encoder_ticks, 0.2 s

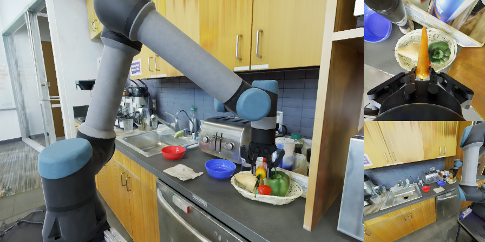R joints -217 -69 107 -128 -90 -62, 527 -234 118, 1 -1 -100, 41 -91 1, 32. Camera -55 -538 416, 61 77 -19, 78 -63 -2
-425,1257,3270,588,1024,1347,32

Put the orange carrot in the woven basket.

-423,1277,3279,565,1023,1348,5
